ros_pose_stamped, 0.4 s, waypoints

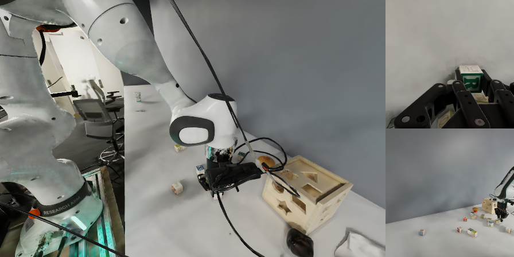R 420 -267 23, 0 0 -100, -91 42 0, 30. Camera 163 -496 450, 52 73 -45, 81 -59 -4
pose: {position: {x: 0.4197, y: -0.2670, z: 0.0233}, orientation: {x: -0.539, y: 0.842, z: -0.002, w: 0.000}}
gripper: {position: 0.0297}

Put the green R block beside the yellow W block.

pose: {position: {x: 0.4160, y: -0.2643, z: 0.0422}, orientation: {x: -0.535, y: 0.845, z: -0.003, w: -0.002}}
gripper: {position: 0.0002}
